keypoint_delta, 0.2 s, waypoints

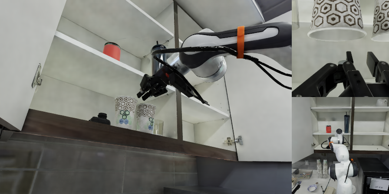R -25 -272 623, -68 44 58, -66 -3 -75, 29. Camera 542, -2 -40 92, 100 -4 0

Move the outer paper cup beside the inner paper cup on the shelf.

R523506506505497504508496514
